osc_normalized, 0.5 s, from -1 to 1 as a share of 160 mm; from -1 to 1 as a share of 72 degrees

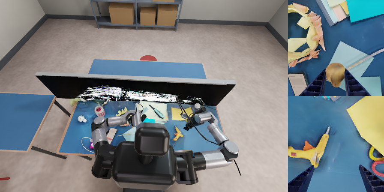R 366 -375 126, 18 25 -95, 83 -56 0, 79. L 346 111 118, 22 12 -97, -43 -88 -21, 32. Camera -95 9 1275, 55 1 -83, 4 -100 1

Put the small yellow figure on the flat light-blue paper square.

[0.000, 0.000, 0.000, 0.000, 0.000, 0.000, -0.55, 0.004, 0.004, -0.444, 0.001, 0.000, 0.000, 1.00]
